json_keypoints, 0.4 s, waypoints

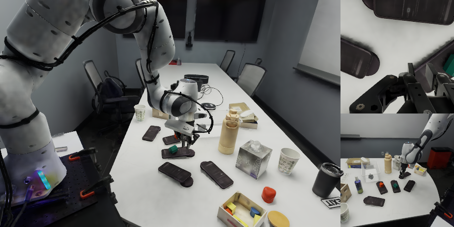R 589 -31 115, 7 3 -100, -38 92 0, 24. Camera 83 -608 653, 52 74 -43, 83 -56 3
{"arm": {"points": [580.3, -34.5, 234.4, 597.7, -51.0, 114.8, 580.9, -10.3, 114.9]}}

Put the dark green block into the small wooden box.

{"arm": {"points": [572.3, 58.2, 226.4, 582.6, 36.5, 106.7, 581.1, 81.0, 106.8]}}
